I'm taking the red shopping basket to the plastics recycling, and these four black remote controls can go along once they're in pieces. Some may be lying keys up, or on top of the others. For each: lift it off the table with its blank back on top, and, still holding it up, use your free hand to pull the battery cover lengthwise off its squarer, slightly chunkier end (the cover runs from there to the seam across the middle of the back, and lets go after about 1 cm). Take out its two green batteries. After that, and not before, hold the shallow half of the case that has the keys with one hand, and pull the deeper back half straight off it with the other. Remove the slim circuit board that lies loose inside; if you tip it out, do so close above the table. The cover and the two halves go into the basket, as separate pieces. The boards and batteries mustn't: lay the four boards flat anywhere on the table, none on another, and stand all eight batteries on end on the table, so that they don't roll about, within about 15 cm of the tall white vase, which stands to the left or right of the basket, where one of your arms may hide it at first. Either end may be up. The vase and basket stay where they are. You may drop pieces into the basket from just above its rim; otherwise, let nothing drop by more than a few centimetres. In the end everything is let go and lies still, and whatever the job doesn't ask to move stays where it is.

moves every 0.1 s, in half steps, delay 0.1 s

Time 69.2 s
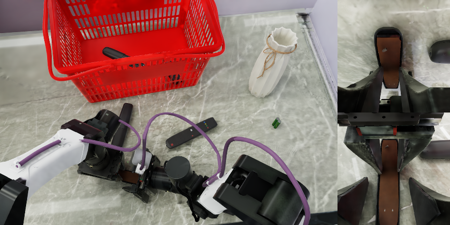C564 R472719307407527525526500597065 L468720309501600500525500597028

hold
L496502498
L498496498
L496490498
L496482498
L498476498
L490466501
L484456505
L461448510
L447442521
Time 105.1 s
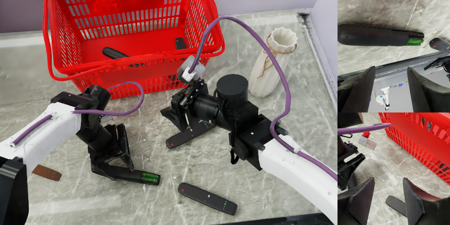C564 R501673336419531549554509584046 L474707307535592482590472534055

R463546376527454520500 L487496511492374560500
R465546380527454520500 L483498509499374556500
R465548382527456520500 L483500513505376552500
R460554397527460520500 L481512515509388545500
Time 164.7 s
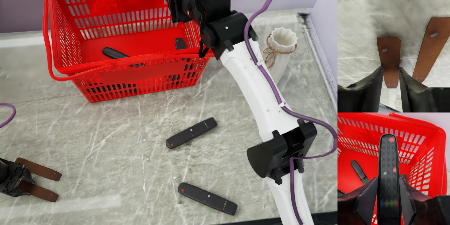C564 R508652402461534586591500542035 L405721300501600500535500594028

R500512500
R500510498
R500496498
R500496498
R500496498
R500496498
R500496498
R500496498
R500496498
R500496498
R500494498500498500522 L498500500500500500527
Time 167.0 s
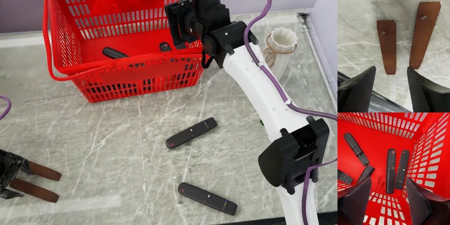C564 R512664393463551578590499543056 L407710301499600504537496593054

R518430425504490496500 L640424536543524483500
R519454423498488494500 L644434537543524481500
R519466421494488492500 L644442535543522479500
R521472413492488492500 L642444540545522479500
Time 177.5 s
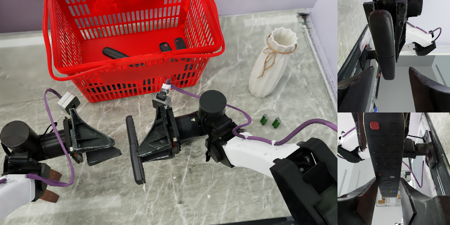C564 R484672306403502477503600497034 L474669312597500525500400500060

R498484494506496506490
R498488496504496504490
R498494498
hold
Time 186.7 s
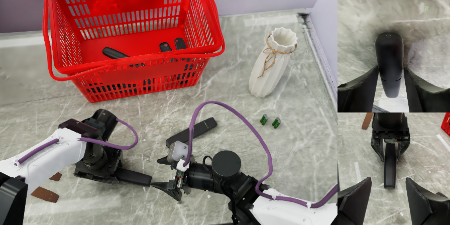C564 R493693302405521525525499597055 L466721309500600499525501597044

L502496504
L502494502
L504492502
L504490502
L504490504
L506490506
L506490508
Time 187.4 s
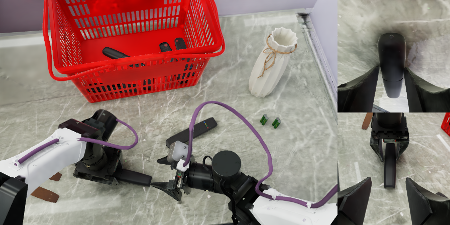C564 R493693302405521525525499597055 L466721308500600498525502597044

L506490508
L506490508
L506492508
L504494504
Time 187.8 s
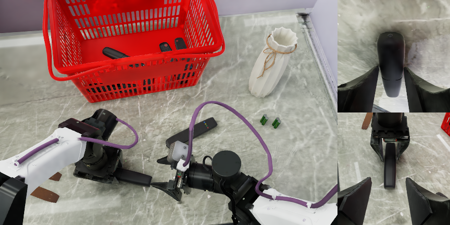C564 R493693302405521525525499597055 L466720309500600498525502597044

L502496502
hold
hold
L500502498500502500460
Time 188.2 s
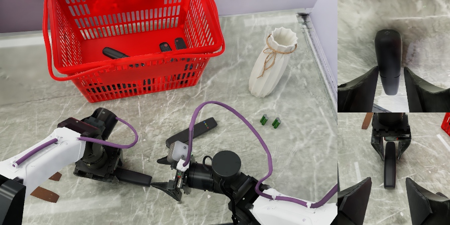C564 R493693302405521525525500597055 L466720309501600499525501597044

L500502498500502500460
L500502500500502500469
L500502498500502500469
L500502498500502500469
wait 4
L500468498
L500436500
R476492507 L500404500
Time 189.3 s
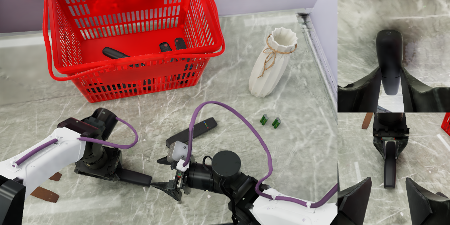C564 R493693302405521525525500597055 L466719309500600499525501597032

R449484513 L500384504
R423490521 L498418496
R406490533 L493458488494500502490
R434492530 L491492481490498503490
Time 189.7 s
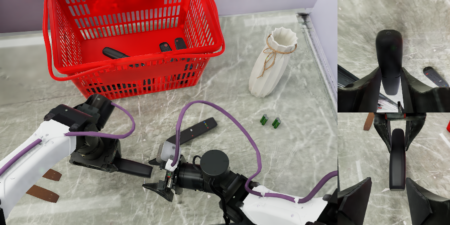C564 R486694302405523522523500597055 L467704311502600503525496597032

R463488524 L493502488492500504490
R485472519504504506500 L496500494
R487464517506502508500
R487464517506502508500
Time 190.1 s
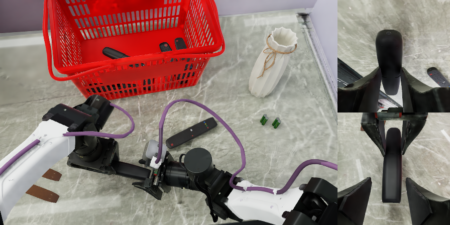C564 R481698304406525523524501597055 L466703309501600500525500597032

R487464515506502508500
R489468513504502506500 L502500504
R495478510 L502500504
R500488506
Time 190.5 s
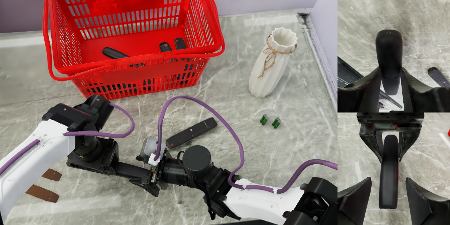C564 R479694305405523523524500597055 L466703309501600499525500597032

R502494502
R504494502 L500504500
R502496500
R502496500
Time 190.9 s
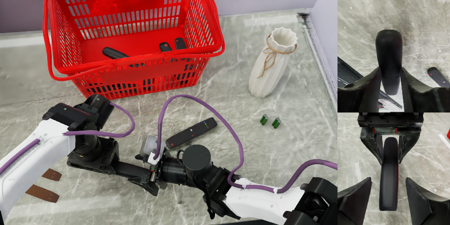C564 R479694305405522524524500597055 L466703309500600499525501597032

R502496500
hold
hold
hold
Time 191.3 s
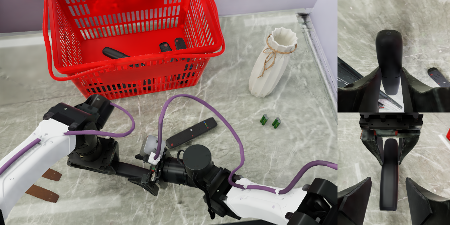C564 R479693305405522524524500597055 L466703309500600499525501597032

hold
R496512500
R490524501500500502500
R486534503
R482546505500504502500
R484548505
R484536503
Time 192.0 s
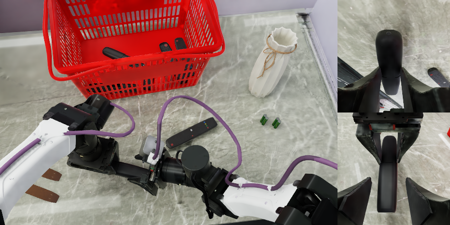C564 R478697306406522525526501597055 L466703309500600499525501597032

R484520497
R488512497
R488510495
R490512495
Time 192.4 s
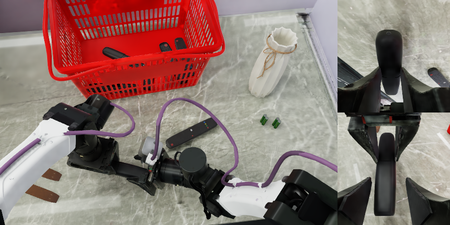C564 R478699307406522526527501596055 L466703309500600499525501597032

R490514493
R490516493
R492514494
R496506496
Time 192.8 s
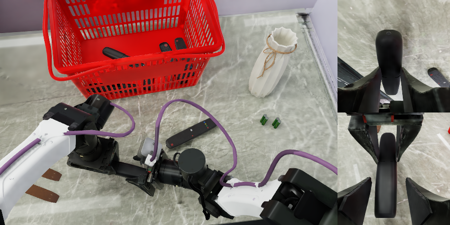C564 R477700307406522526527501596055 L466703309500600499525501597032

hold
R500496502
hold
hold
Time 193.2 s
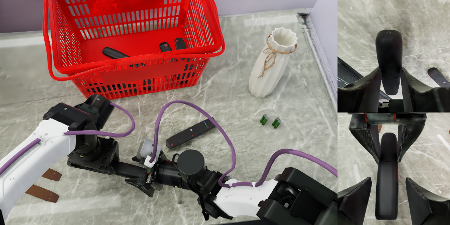C564 R476700306406521526526500596055 L466703309500600499525501597032

R500502500500500500460
R500502500500500500460
R500502500500500500460
R502502500500500500467
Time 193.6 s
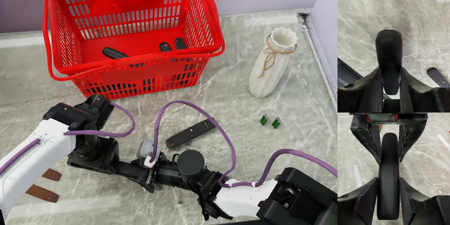C564 R476700306406521526526501596034 L466703309500600500525500597032

R502502500500500500467
R502502500500500500467
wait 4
R510502497 L494502500500498502490
R518502495 L490502499500498504490
R528502494 L486502501500498506490
R535502490 L484504499502498508490
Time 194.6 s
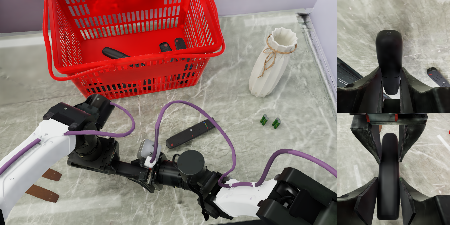C564 R476700306405520526526500596034 L466703309501600499525500597032

R547500485 L480504501501498510490
R561498482 L474506504503498514490
R571496480 L468506506503496514490
R575496478 L457508510505496520490
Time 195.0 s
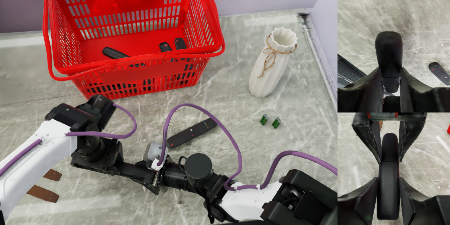C564 R481699305405518527527500596034 L471702308508600498527500596032

R578500477496498496490 L443512511504494526490
R580504477496498494490 L431516514506492532490
R565512480494498492490 L419520515508492539490
R545512485496496492490 L421522513506492536490
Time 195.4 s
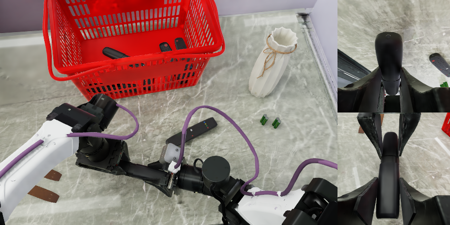C564 R491697303406518529529501596034 L468702310504600500525499597032

R515506485498494494490 L458514498501496520490
R509510483498494494490 L480510493499500510490
R509510486498496494490 L492508492
R509508486498496496490 L500504492
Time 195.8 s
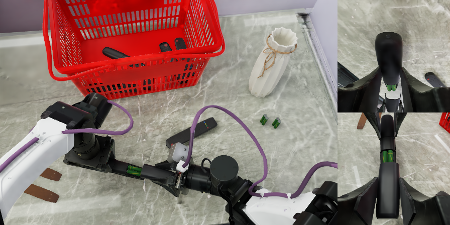C564 R492697303406518528529501596034 L463703310495600501524500597032

R509506488 L504500496
R507504490 L506500498
R504502496 L506500498
L506500498
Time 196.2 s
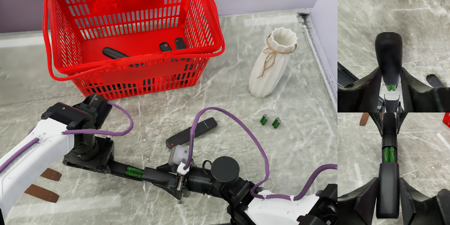C564 R493698302406520526527501596034 L462704310494600501524501597032

L506498498
L506498500
L504498500
L504498500
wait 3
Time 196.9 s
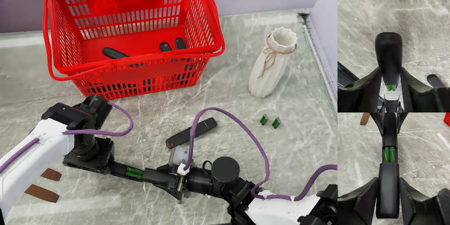C564 R493698301406520526527501596034 L462704310495600500524501597032

hold
hold
R508476500
R514454501
R525420525500510498490 L502502502500498498490
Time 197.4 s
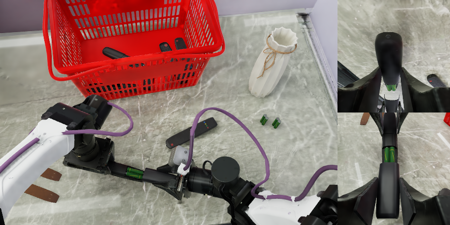C564 R494697301406520526527501596034 L463704309495600500524501597032

R529400554498518496490 L502508502500500494490
R527400586494526492490 L504516502499500488490
R526408606491532489490 L506522502497500484490
R528428610485536485490 L508524506497500482490
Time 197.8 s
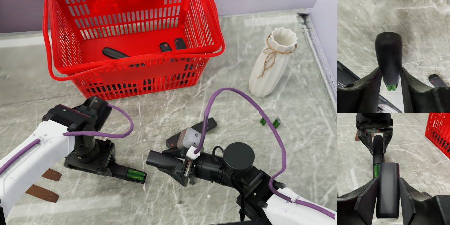C564 R497680309407517534534499594034 L463706308497600498524502597032

R532440610483538483490 L507524510499500480490
R533438614483540485490 L510526509499502478490
R535440620483542485490 L512530507497502478490
R537452626481546485490 L512530509497502478490
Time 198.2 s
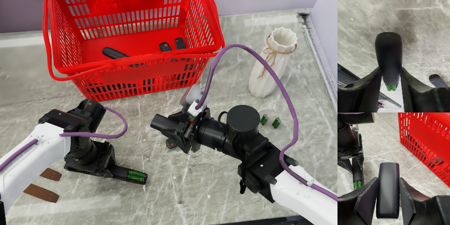C564 R501663328416521550551500586034 L463710308507600497524502597032

R537460626481546485490 L514530509497502478490
R534472608483542487490 L514532509495502478490
R531480590483536491490 L512534507495502478490
R528488576484532493490 L512530507495502480490
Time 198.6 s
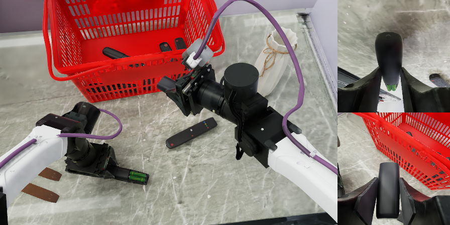C564 R504656344426527562564500576034 L464713308515599496524501597032

R526486572486530493490 L512526507497502482490
R524482576488530495490 L512520507497502484490
R523480578490530495490 L510518507497502486490
R525480578492530496490 L506514504497502490490
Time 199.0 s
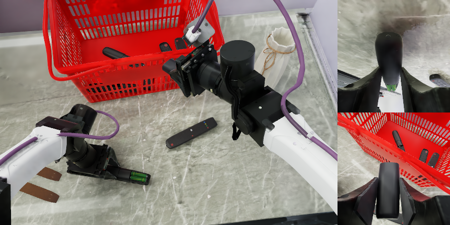C564 R507653354435531569573500568034 L465716309522597495524500597032

R526482576492530496490 L504512502496502494490
R526482598490536495490 L504508500
R527478622490542495490 L504508500
R514494637490538495490 L504508500
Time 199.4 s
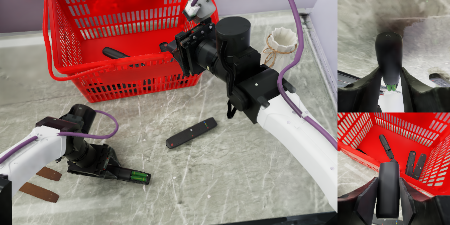C564 R509648366444533576581499559034 L466716309524597494524500597032

R504518634490532495490 L504508500
R492542608488522495490 L502508500
R483548589488516497490 L502504502
R484538563490512497490 L500500504
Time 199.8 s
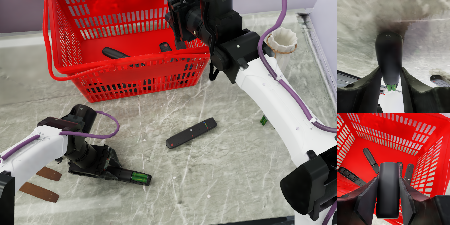C564 R507649386454535582587499549034 L466718309525597492525501597032

R489522549494510500490 L500498504
R496510528496508500490
R503504514498508502490
R506502506498506502490
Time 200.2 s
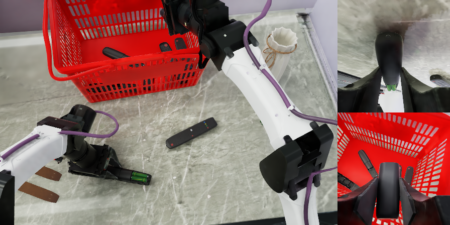C564 R505653393456538582588499548034 L466718309525596493525501597032

R506502506498506502490
R506500506498506502490
R504502506498506502490
R504500506
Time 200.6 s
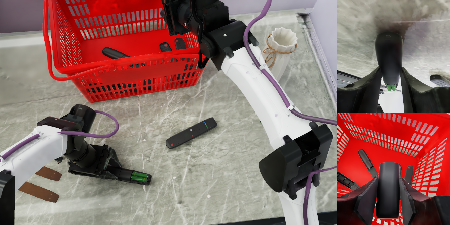C564 R505653393457538582588499547034 L466718309525596493525501597032

R502502506
R502504504
R500504502
hold
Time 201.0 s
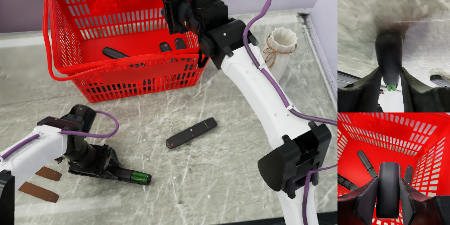C564 R505653394458539582589500545034 L466718309525596492525501597032

hold
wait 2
R500496500502500500514
R500496500502500500513
R500496500502500500512
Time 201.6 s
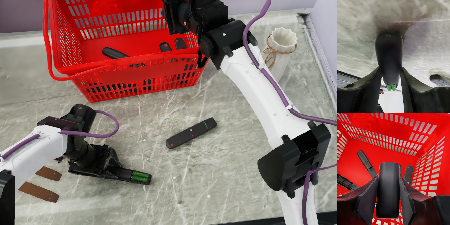C564 R505653394459539582589500545039 L466718309525596493525501597032

hold
hold
hold
hold
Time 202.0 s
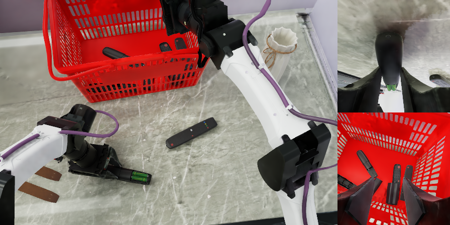C564 R505653394459539582589500545046 L466718309525596493525501597032

R495496476502492502500
R491494449504486504500
R482484405506474506500
R473440376515464513500
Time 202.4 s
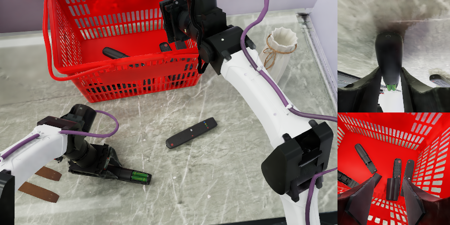C564 R506661391459544580589500546046 L466718309525596493525501597032

R458410357525456520500
R445406350529450524500
R444438370523454519500
R450468397519460515500
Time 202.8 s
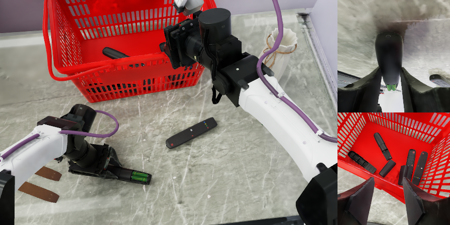C564 R505656370445538574581504559046 L466718309525596493525501597032

R461486420515466511500
R467498422512468507500
R464504400514464509500
R459508377515458511500
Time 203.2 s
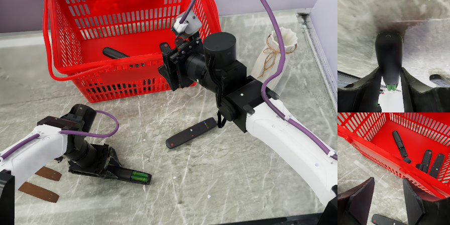C564 R501659358434533567573505569046 L466718309525596493525501597032

R458522361517454513500
R456528363519454515500
R458538371519456515500
R457544377519458515500
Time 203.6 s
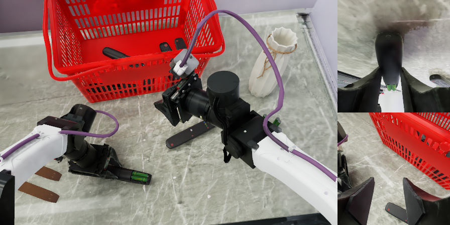C564 R497668339422530556560506580046 L466718309525596493525501597032

R459550381519458515500
R461550383519458517500
R463554388521460517500
R462554390521462519500
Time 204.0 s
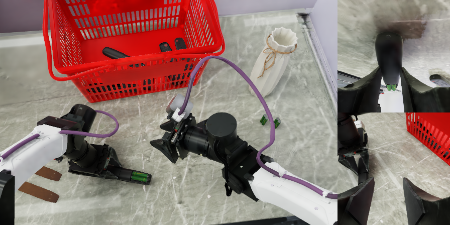C564 R494683321413526542545507589046 L466718309525596493525501597032

R458562405519464517500
R453576419517468515500
R449574451513476511500
R448560473513484511500
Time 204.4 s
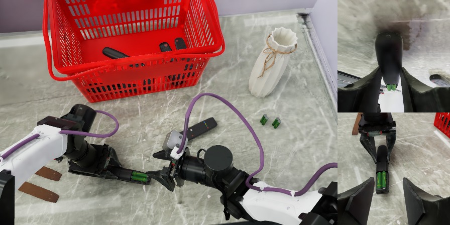C564 R489699306407521529531505595046 L466718309525596493525501597032

R450534491513488511500
R456518501513492511500
R466496504513494511500
R472482506511496511500
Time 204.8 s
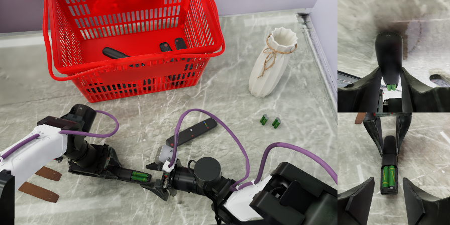C564 R485707304405519526527505596046 L466718309525596493525501597032

R480480503510496507500
R482486501508496504500
R484492499506496502500
R484492499506496502500
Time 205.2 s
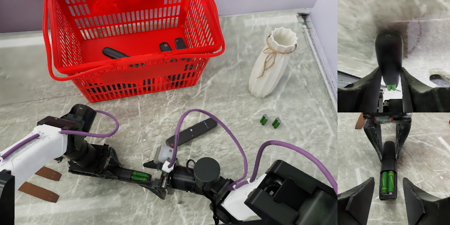C564 R483705305405516526527503596046 L466718309525596493525501597032

R486496499
R492502500
R498506498
R500506498
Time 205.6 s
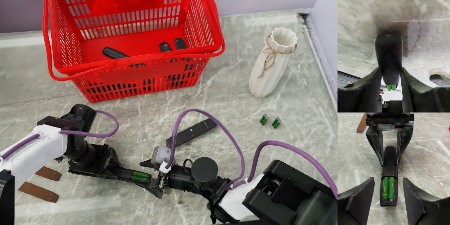C564 R481704305404514525525501597046 L466718309525596493525501597032

hold
hold
R500506500498500500476
R498510500500500500476
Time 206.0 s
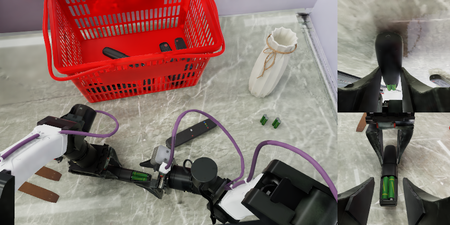C564 R481705305404514525525501597040 L466718309525596493525501597032

R496518500500500502482
R496522502
R498520502
R500512502
